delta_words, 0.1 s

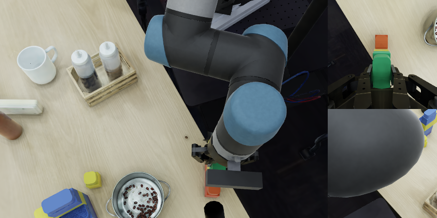R 121 642 148, 0 100 0, -100 0 7, 29. Camera 754, 0 92 39, 100 0 0

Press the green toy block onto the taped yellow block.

R right 2 down 8 away 2 tipaway 0 close 29
